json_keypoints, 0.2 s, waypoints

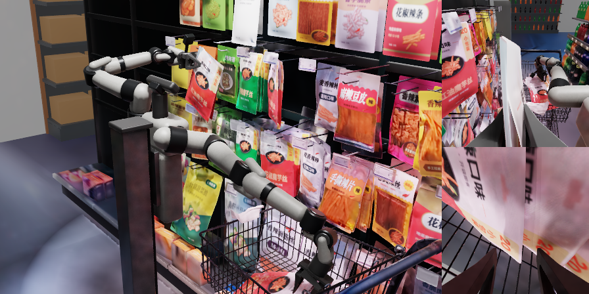R 57 -734 848, -38 26 -89, 26 -89 -37, 38. L 302 120 1375, 3 -100 -6, -100 -3 0, 14. Base. Camera -882 -1586 1768, 57 75 -34, 80 -60 0
{"right": {"points": [102.9, -764.6, 954.5, 49.5, -708.0, 858.5, 64.9, -760.0, 837.0]}, "left": {"points": [298.5, 239.5, 1382.9, 284.7, 119.3, 1375.4, 318.3, 120.2, 1375.3]}, "base": [0.0, 0.0, 0.000]}

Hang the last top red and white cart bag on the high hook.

{"right": {"points": [86.9, -752.6, 939.5, 33.4, -695.4, 843.8, 49.1, -748.5, 821.8]}, "left": {"points": [299.4, 239.4, 1383.0, 292.1, 119.4, 1376.1, 312.0, 119.8, 1376.1]}}
